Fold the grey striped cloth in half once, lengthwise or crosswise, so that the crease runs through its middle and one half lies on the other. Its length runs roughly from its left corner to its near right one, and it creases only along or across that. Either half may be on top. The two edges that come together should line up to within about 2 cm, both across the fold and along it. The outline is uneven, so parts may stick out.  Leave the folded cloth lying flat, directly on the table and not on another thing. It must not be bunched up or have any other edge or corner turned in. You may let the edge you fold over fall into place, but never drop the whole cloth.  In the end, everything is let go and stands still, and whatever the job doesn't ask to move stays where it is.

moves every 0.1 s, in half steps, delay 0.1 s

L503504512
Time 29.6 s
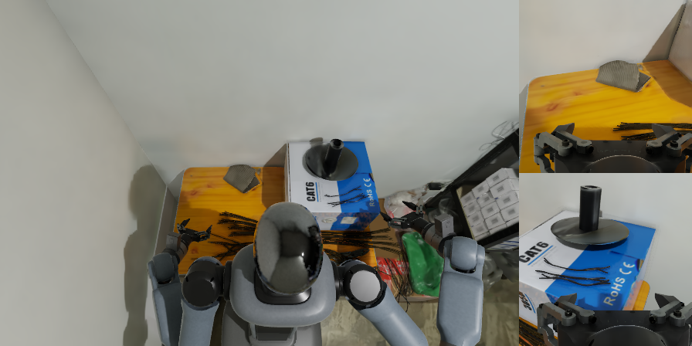C560 R623752358468558574592499540103e618724216 L433792359526558577595498470104e441757217

L506508526498502502500
L509514544494504502490e428512535
L510516555494504502490e413514548
L514522567492506505484
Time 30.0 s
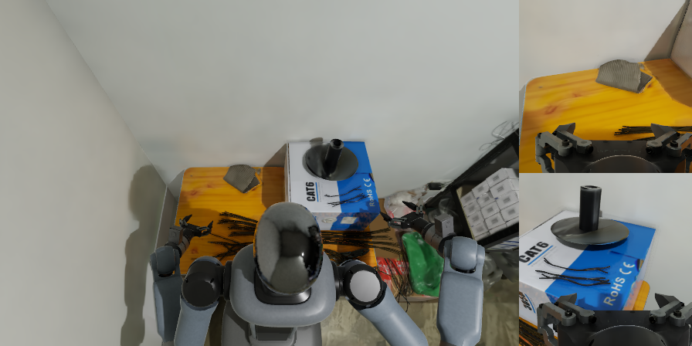C560 R623752358468558574592499540103e618724216 L434794367526561575595498468096e427757224

L515526577492506505489
L517536579488508507483
L516538585488508507488e345440638
L514540593489508509482e378452656
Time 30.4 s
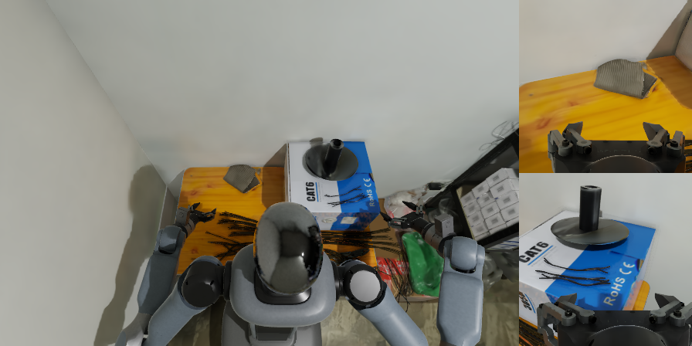C560 R623752358468558574592499540103e618724216 L439799384528566569593499464077e398749244

L512542599489506509487
L513542603489508509481
L511540608488508507487e460470663
L505540608491506509481e478470654
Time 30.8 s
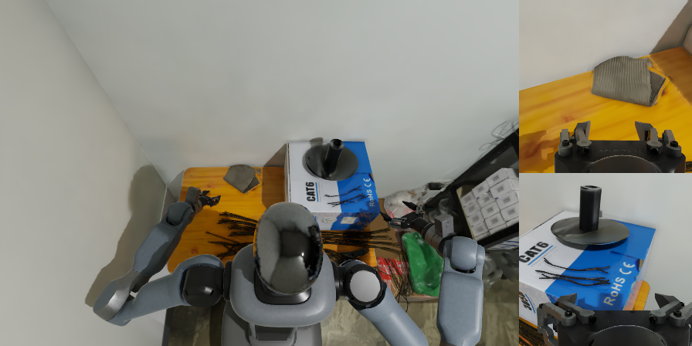C560 R623752358468558574592499540103e618724216 L444809407529574560591499458054e383743280

L503542606491504509487
L506542600490504507485
L506540598490504507491e520482625
L504540588490504507495e525480613
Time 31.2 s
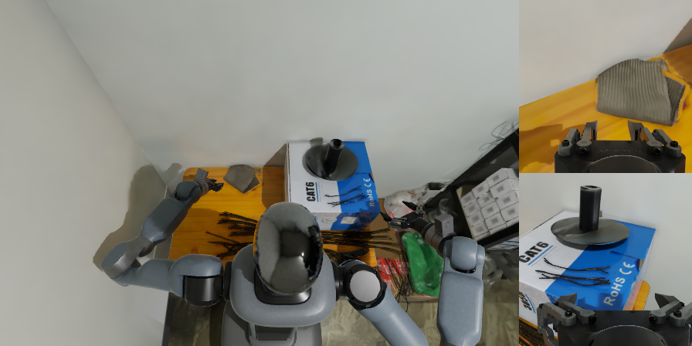C560 R623752358468558574592499540103e618724216 L447818426528580553589500454038e385740306

L501538582492504507500
L501536570494504506500
L500534558494502504500
L497526542494500504500
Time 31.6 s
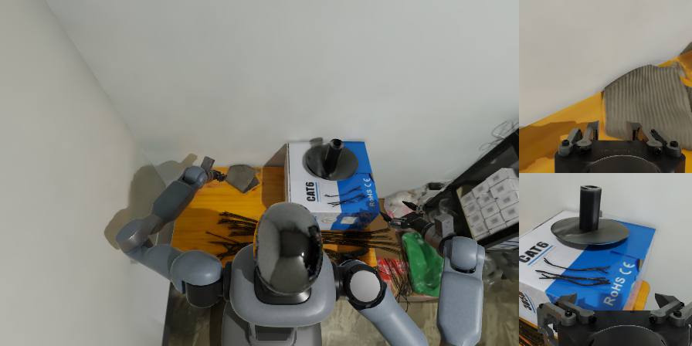C560 R623752358468558574592499540103e618724216 L449825439527583549587501451038e390738321

L496518530e515482541
L495508514
L494502506
L498502500
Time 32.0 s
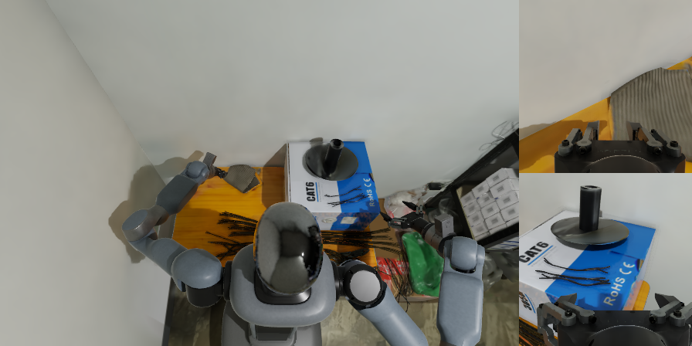C560 R623752358468558574592499540103e618724216 L449826442526584548587501451038e393737326

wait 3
L500504502
L502508504
L502512504
L502508502e499478516
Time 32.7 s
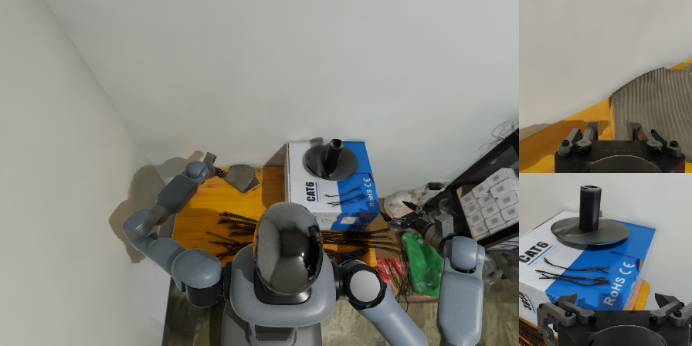C560 R623752358468558574592499540103e618724216 L449827442526584548587501451038e393737327

L500510502e499472518
L497506508
L498508506
L502508504
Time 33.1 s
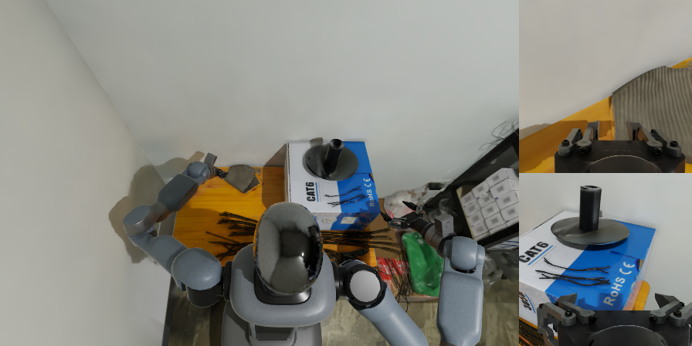C560 R623752358468558574592499540103e618724216 L450829443526584548587501451038e393734330

L502508504e503482516
L502510504e503478518
L500508506
L500506506
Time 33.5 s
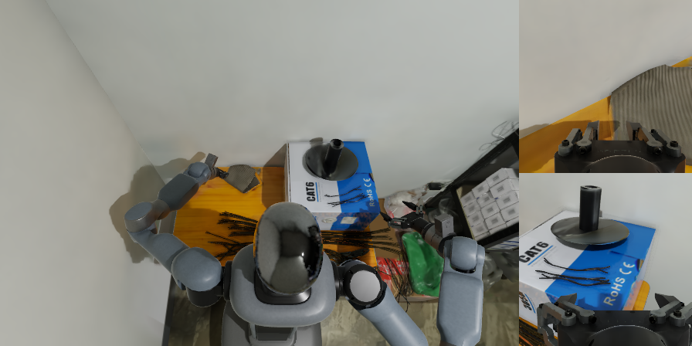C560 R623752358468558574592499540103e618724216 L450831444526584548587501451038e394732332

L500508502
L500510500e503488512
L500510500e503482514
L500508500
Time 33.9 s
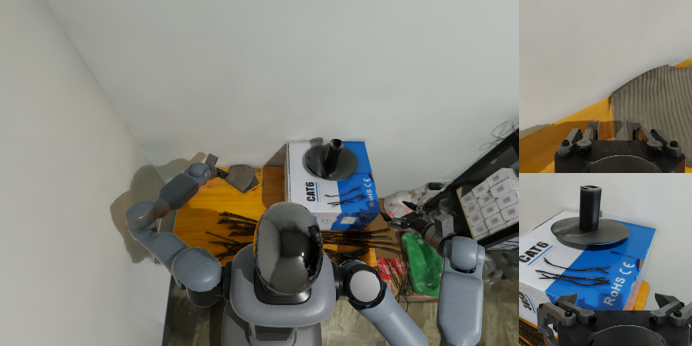C560 R623752358468558574592499540103e618724216 L450833444526583548587501451038e395731333

L500500500
L500500500
hold
hold
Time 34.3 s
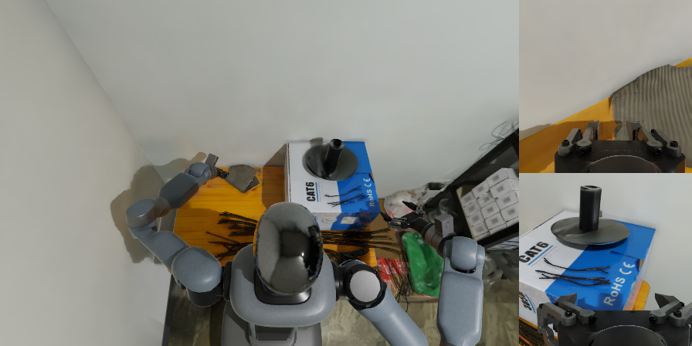C560 R623752358468558574592499540103e618724216 L450833444526584548587501451038e395730334

L500500500500500500462
L500500500500500500462
L500500500500500500474
L500500500500500500493
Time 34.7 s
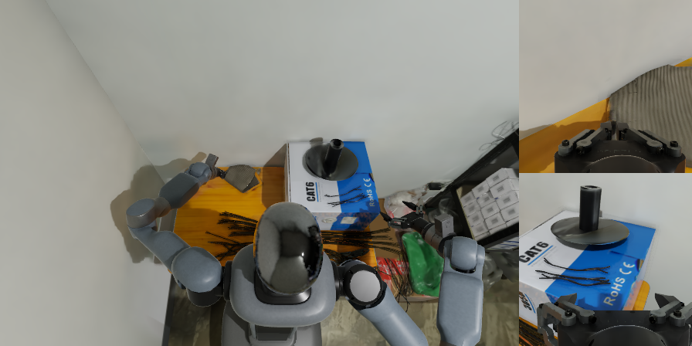C560 R623752358468558574592499540103e618724216 L450833444526584548587501451008e395730334

L500500500500500500493
L500500500500500500493
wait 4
L500482500
L502464500
L510438499502498498493
L522424495502496498493
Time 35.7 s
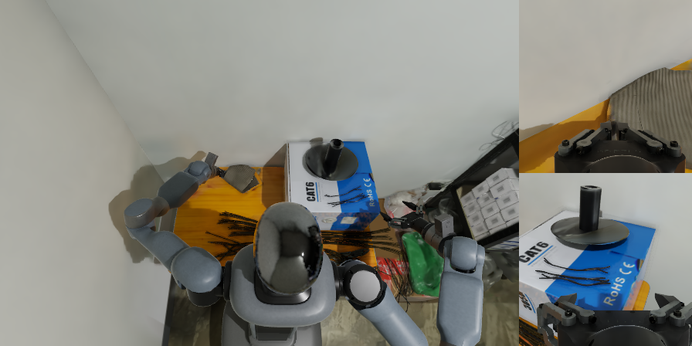C560 R623752358468558574592499540103e618724216 L450827444525584548588501452008e393727333

L541420485502494500493e484464495
L557420480502494500492e488464501
L572434471500494500492
L578444467502492498493
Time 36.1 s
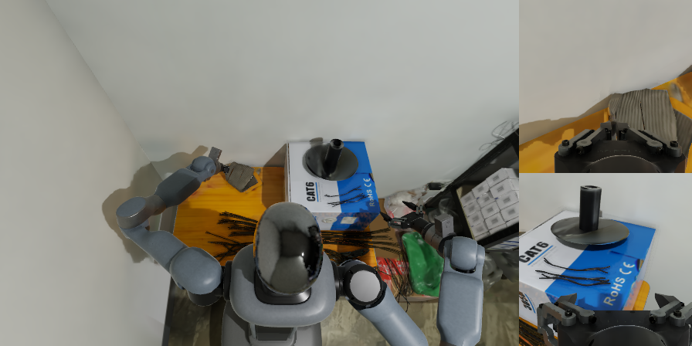C560 R623752358468558574592499540103e618724216 L458812440521584550591502459008e391723333

L590464462502490498493
L593480458500490498493e522496527
L597502456500490498493e530498536
L588512462502490500493
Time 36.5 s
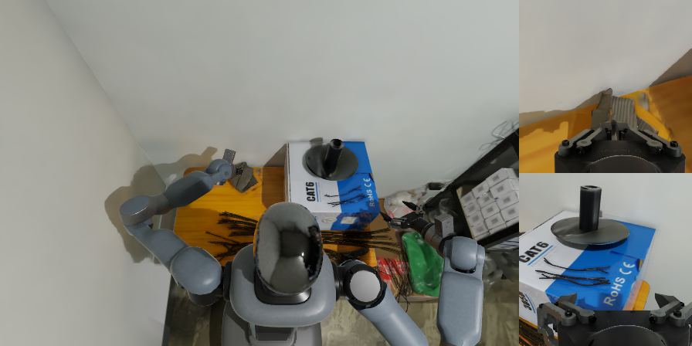C560 R623752358468558574592499540103e618724216 L475808433517583553595501468008e395724337

L582536463500492498493
L570550465498494498493
L550556473498494500493
L539556481e535526520
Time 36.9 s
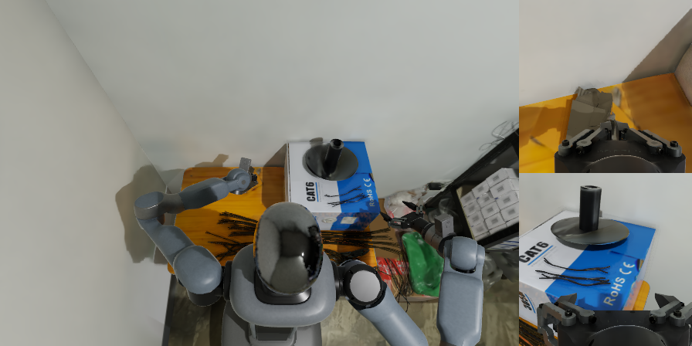C560 R623752358468558574592499540103e618724216 L490816427515583553596500473008e402730342

L523552488500496500493e527520514
L514546493
L506536496
L504530498
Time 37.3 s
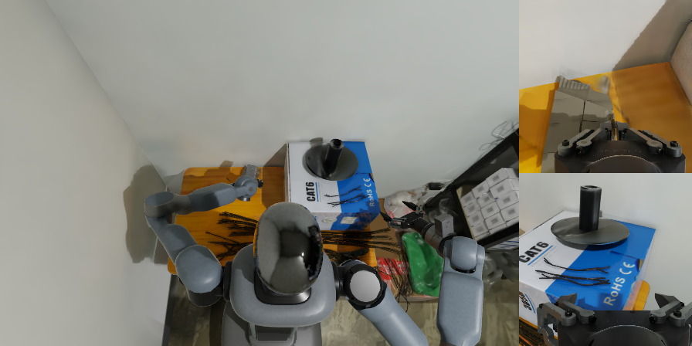C560 R623752358468558574592499540103e618724216 L494825425514583554597500475008e407734344

L502514500
L500504500
hold
hold
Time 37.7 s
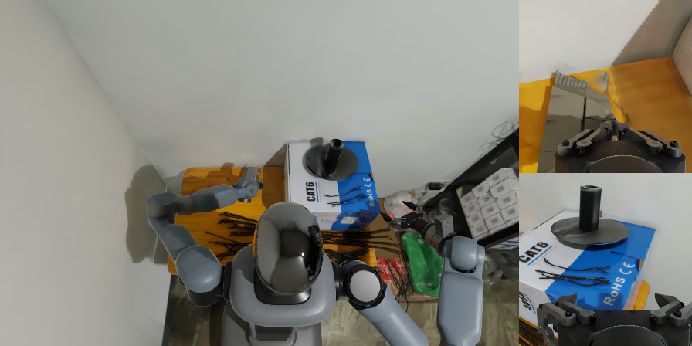C560 R623752358468558574592499540103e618724216 L494827425514583554597500475008e408735344

hold
L500500500500500500514
L500500500500500500513
L500500500500500500511
hold
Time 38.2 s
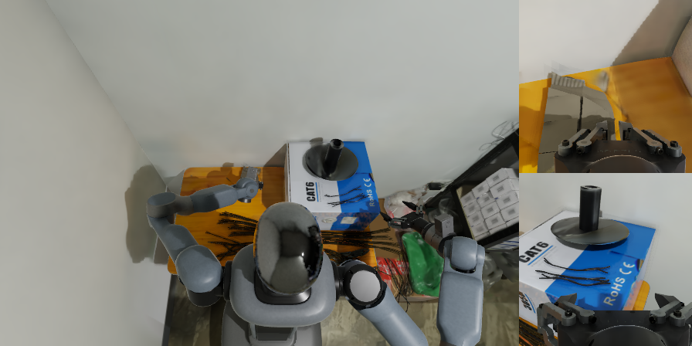C560 R623752358468558574592499540103e618724216 L494827425514583554597500475019e408735344

hold
hold
hold
L498480498
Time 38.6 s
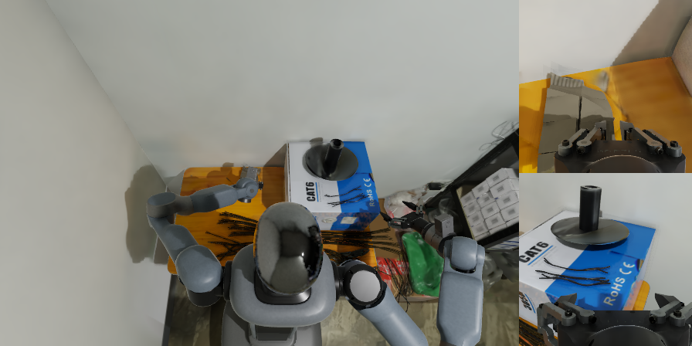C560 R623752358468558574592499540103e618724216 L494827425514583554597500475020e407734344

L496458496
L491430487500500500525
L486418473500500500525
L473422454502502498538
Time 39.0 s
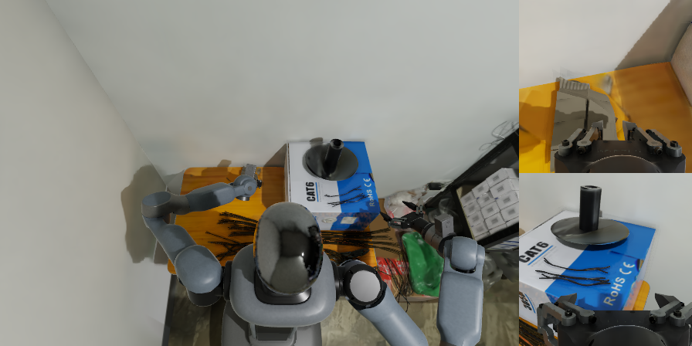C560 R623752358468558574592499540103e618724216 L490816422512584553597501476040e402730341

L464432438502502498526
L457452429500502500532
L465460430500502500521
L470474442500502500512
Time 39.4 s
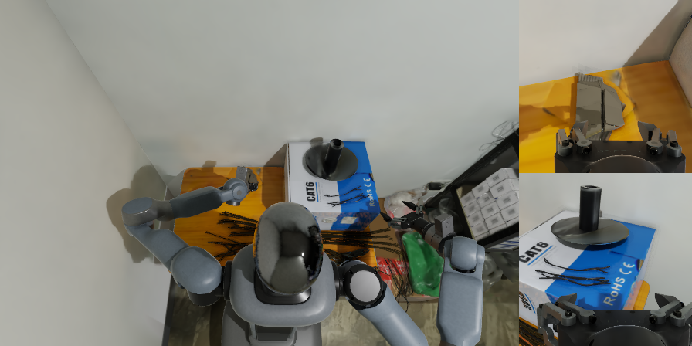C560 R623752358468558574592499540103e618724216 L480805408512584554597501476080e391724332

L481482457
L492492476
L501498490
L504502496
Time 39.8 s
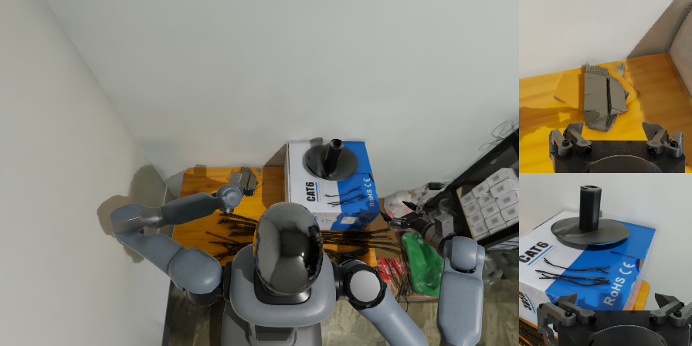C560 R623752358468558574592499540103e618724216 L478803404513583554597501475081e387722328

hold
hold
hold
hold
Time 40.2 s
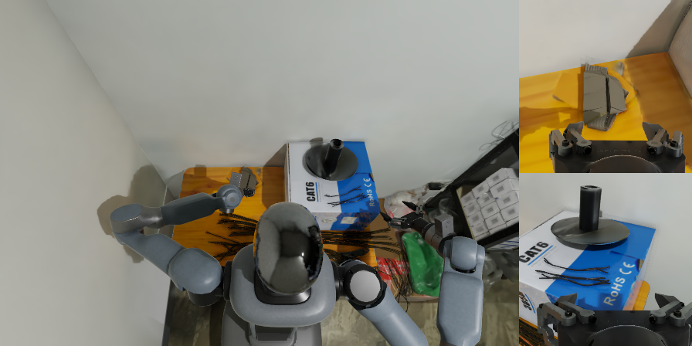C560 R623752358468558574592499540103e618724216 L478803404513583554597501475081e387722328

hold
hold
hold
hold
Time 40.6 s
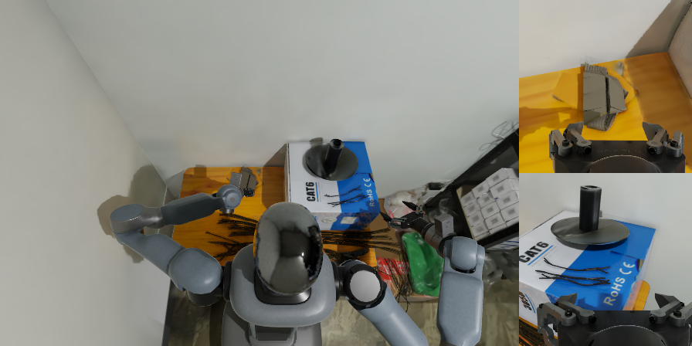C560 R623752358468558574592499540103e618724216 L478803404513583554597501475081e387722328

hold
hold
hold
hold
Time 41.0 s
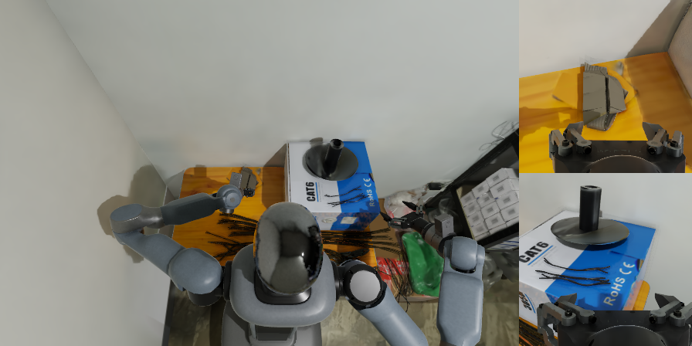C560 R623752358468558574592499540103e618724216 L478803404513583554597501475081e387722328

hold
hold
hold
hold
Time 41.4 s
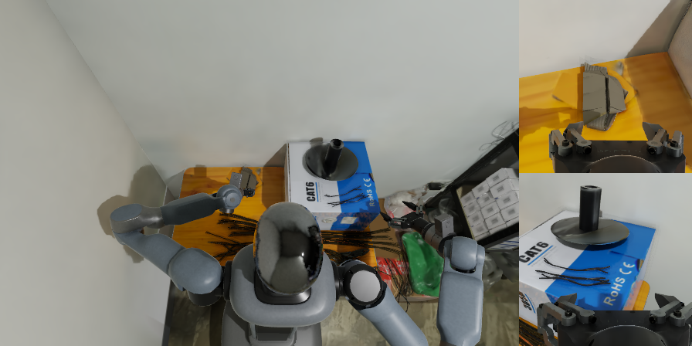C560 R623752358468558574592499540103e618724216 L478803404513583554597501475081e387722328

done
